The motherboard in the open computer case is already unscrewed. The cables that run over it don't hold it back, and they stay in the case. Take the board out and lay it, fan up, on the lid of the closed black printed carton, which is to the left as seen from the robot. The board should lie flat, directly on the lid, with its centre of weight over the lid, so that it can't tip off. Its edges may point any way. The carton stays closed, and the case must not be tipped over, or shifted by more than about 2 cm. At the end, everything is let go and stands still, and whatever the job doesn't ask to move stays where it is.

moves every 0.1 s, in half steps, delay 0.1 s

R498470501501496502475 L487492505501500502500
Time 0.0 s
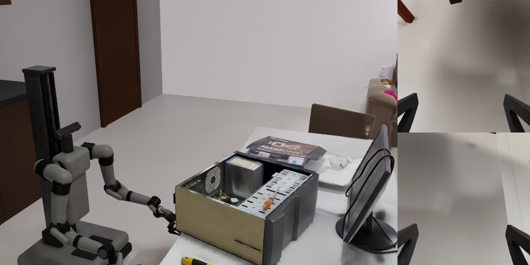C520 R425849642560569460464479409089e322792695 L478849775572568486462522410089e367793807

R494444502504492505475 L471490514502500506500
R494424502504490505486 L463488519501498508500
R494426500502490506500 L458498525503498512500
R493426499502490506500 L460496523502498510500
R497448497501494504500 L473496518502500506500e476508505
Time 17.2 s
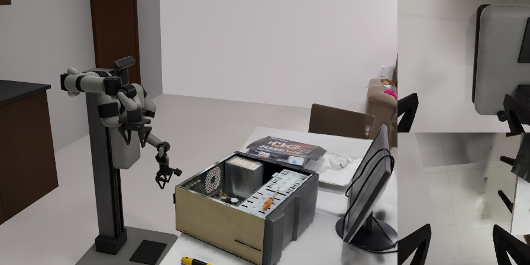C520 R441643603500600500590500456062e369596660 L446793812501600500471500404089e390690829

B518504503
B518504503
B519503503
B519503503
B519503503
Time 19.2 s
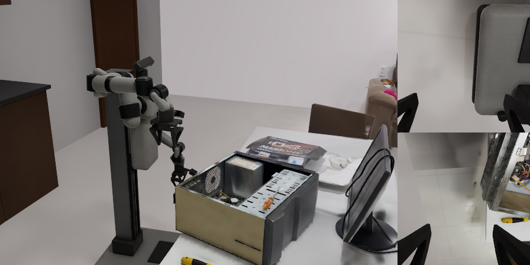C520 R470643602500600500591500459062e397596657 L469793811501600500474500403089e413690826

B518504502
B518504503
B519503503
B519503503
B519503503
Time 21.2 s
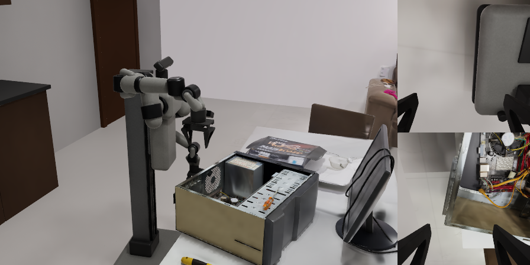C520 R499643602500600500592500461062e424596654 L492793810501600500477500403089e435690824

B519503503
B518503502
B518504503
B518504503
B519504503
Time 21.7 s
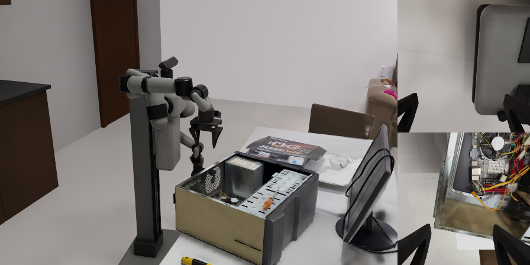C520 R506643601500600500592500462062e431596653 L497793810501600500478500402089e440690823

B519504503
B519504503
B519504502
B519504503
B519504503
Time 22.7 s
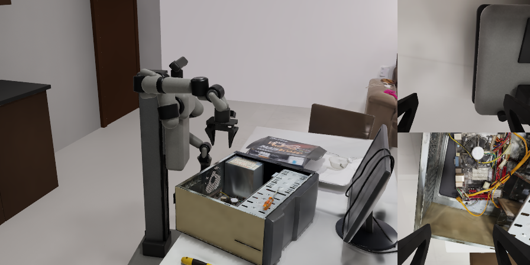C520 R520643602500600500593500463062e445596653 L508793810501600500479500402089e451690823

B519503503
B519503503
B519504503
B519504503
B514503502
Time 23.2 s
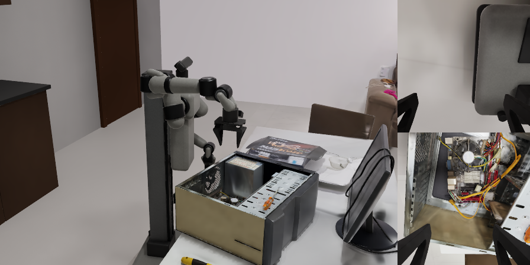C520 R527643602500600500593500464062e451596652 L514793810501600500480500402089e456690822

B509502501
hold
hold
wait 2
R501524494
R502548487
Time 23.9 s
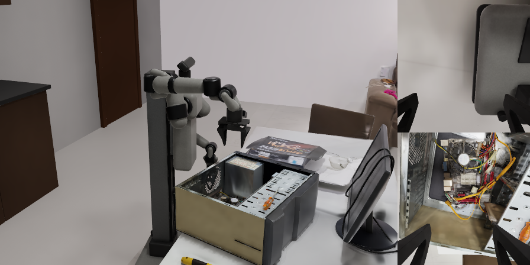C520 R531643602500600500593500464062e455596652 L517793810501600500480500402089e459690822

R501568484
R499574482
R498568480
R498568480
R501570482
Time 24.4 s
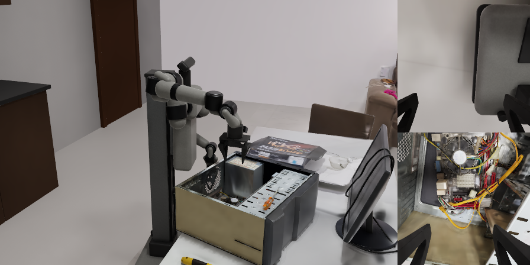C520 R532659598500600500593500464062e458598650 L517793810501600500480500402089e459690822

R501570484
R500570488
R500572490
R498570492
R499570494
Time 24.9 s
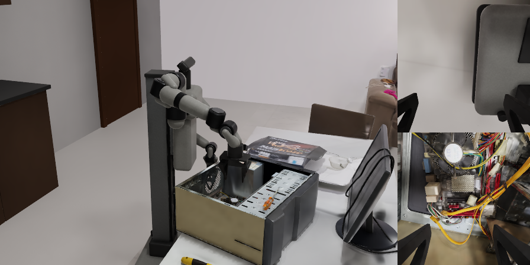C520 R532677595501600500593499464062e463601648 L517793810501600500480500402089e459690822

R499570496
R498568498
R496544499
R497532496
R499530494
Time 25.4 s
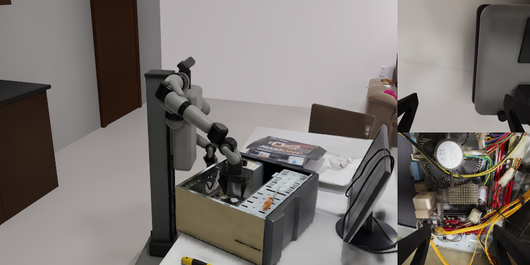C520 R532691594500600500593500464062e468604645 L517793810501600500480500402089e459690822

R499532496
R500530500
R500522498
R498518498
R497516496
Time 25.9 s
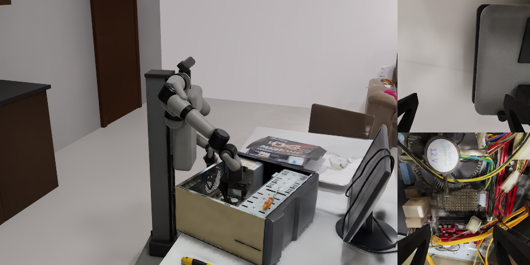C520 R532697594500600500593500464062e471605644 L517793810501600500480500402089e459690822

R497516496
R498516498
R498514498
R498508498
R497502496
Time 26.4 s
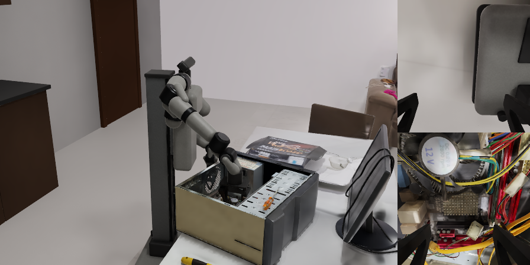C520 R532701594500600500593500464062e472607644 L517793810501600500480500402089e459690822

hold
hold
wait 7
R500502500
R500508502
R498512502
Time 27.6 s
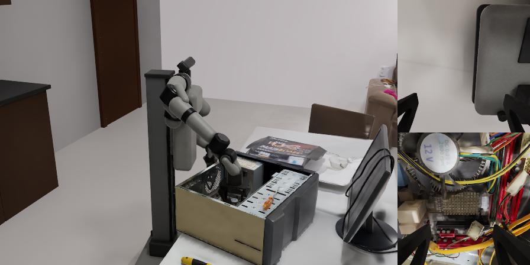C520 R532702593500600500593500464062e473607644 L517793810501600500480500402089e459690822

R498514502
R498510500
R498510500
R498510500
R498510500
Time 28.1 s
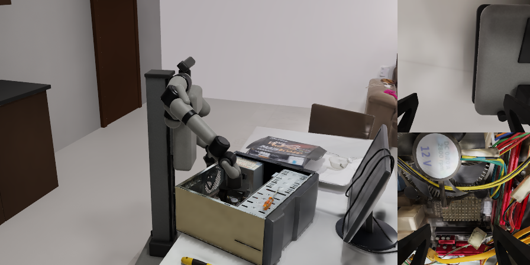C520 R532705594500600500593500464062e474608643 L517793810501600500480500402089e459690822

R498510498
R498512498500500498500
R498512500
R498512500
R498512500
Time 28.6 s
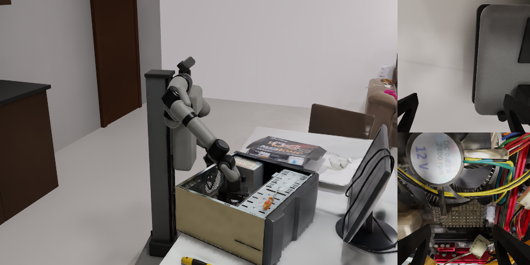C520 R531708594501600500593499464062e474609643 L517793810501600500480500402089e459690822

R500510502
R500510502
R500510500
R500510500
R500510500
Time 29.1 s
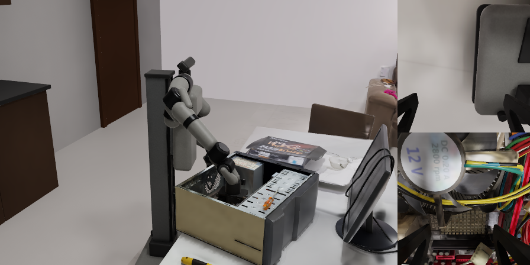C520 R531711594501600500594499465062e476610642 L517793810501600500480500402089e459690822

R500512500
R500510500
R500510500
R502510500
R502510500
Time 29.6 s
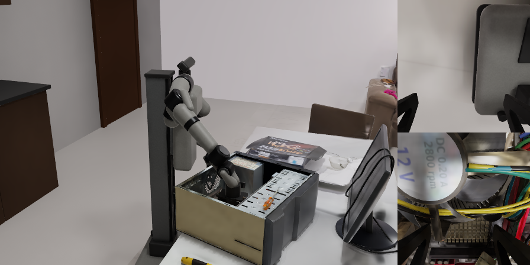C520 R531715594501600500593499464062e477611642 L517793810501600500480500402089e459690822

R502510500
R502510500
R502510500
R500500500
R500500500
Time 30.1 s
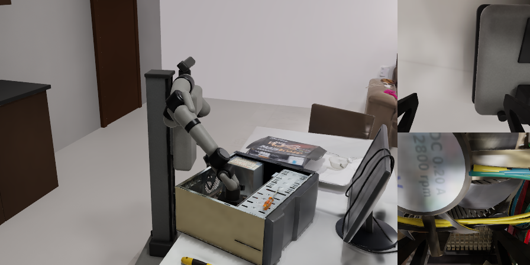C520 R531717594501600500594499465063e478613641 L517793810501600500480500402089e459690822

hold
R502496502
R500496502
R500496502
R500496500500500500460
R502496500500500500460
R500496500500500500460
R500496502500500500460
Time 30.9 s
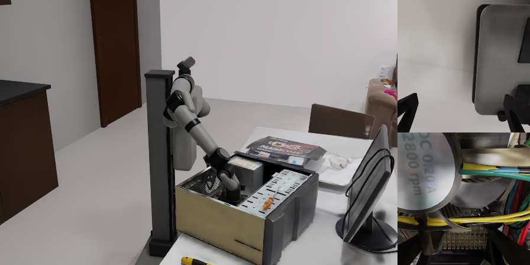C520 R531717594501600500594499465053e478613641 L517793810501600500480500402089e459690822

R500496500500500500460
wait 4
R500488502
R500480502
R494472511500512500490
R489466516500522498490
R490466520500530498490
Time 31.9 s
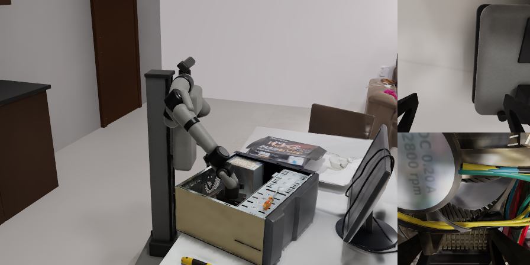C520 R529716596498600500592502461053e476611642 L517793810501600500480500402089e459690822

R494470520497532496490
R496462521499526494490
R496450519499522494490
R505424503499516494490
R511410496499506494490
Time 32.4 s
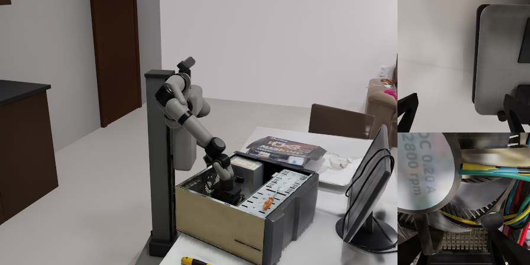C520 R524710602497600500582503443053e467606645 L517793810501600500480500402089e459690822

R515394493499502494490
R515382493497502494490
R515376491497502493490
R513376493497502493490
R511378496499502494490
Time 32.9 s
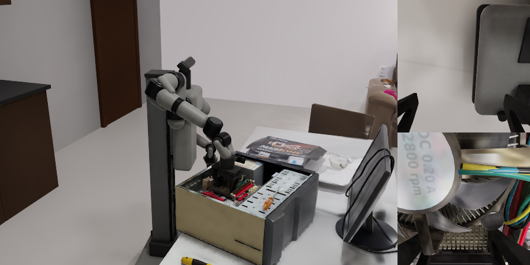C520 R525686602497600501581503442053e457601649 L517793810501600500480500402089e459690822

R511378496499502494490
R525388515497500494490
R537398534497500494490
R547428554499500494490
R552450559499500494490
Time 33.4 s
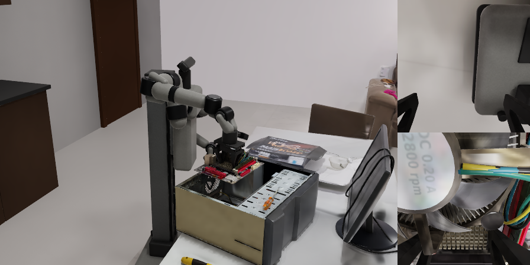C520 R527664606497600500580503440053e451599652 L517793810501600500480500402089e459690822

R549464562
R549474564
R551480563
R552486567
R539486545499498494490
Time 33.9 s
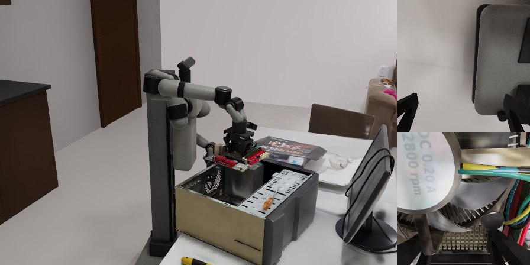C520 R537660621497600500580503440053e455597652 L517793810501600500480500402089e459690822

R539486545499498494490e515498491
R545488552e522498490
R546494560
R528500541
R535492546
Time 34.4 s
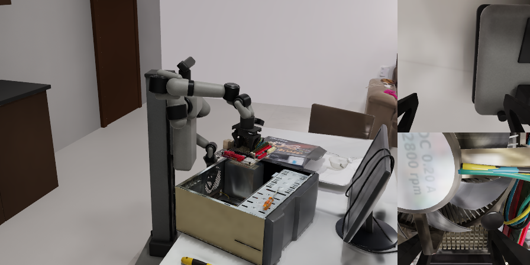C520 R546660634497600500581502441053e461596651 L517793810501600500480500402089e459690822

R545488552
R553488563
R540488551
R536490548
R540490551
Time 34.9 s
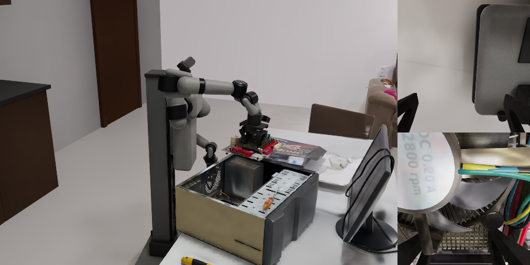C520 R554661646497600500581502441053e470595650 L517793810501600500480500402089e459690822

R551490564
R538490550
R536492548
R541490553
R551490566
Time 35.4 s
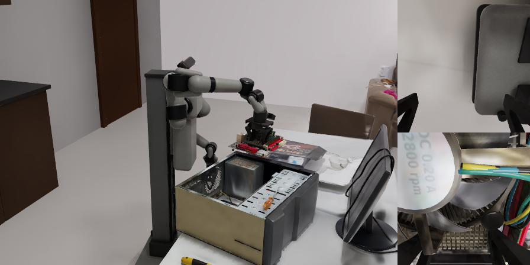C520 R562662658498600500581502441053e480595651 L517793810501600500480500402089e459690822

R538490548
R535490542
R540490547
R552488561
R536490550
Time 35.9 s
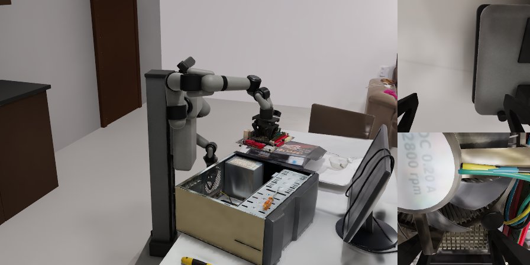C520 R571662671498600500581501441053e492595653 L517793810501600500480500402089e459690822

R535492546
R542490549
R552490561
R536490550
R533498545500498498490
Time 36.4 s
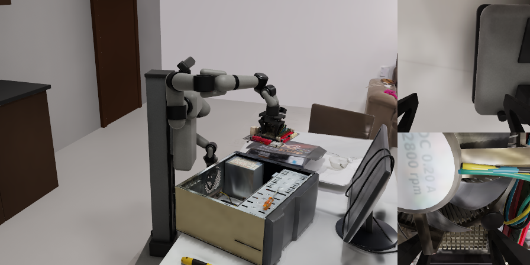C520 R579663683498600500581502441053e504597658 L517793810501600500480500402089e459690822

R540504547498500498490
R548508558497498496490
R545514565498492498490
R544518559496492499490e550506549
R538520552496494499490e542504551
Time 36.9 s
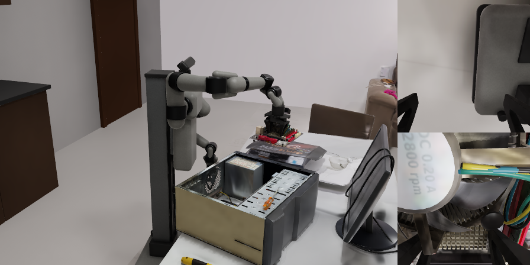C520 R587667696497600498583502444053e516600665 L517793811501600500480500402089e459690822

R537522554496492499490
R542520559498490498490
R539522556498490500490
R529526545498494500490
R523524534
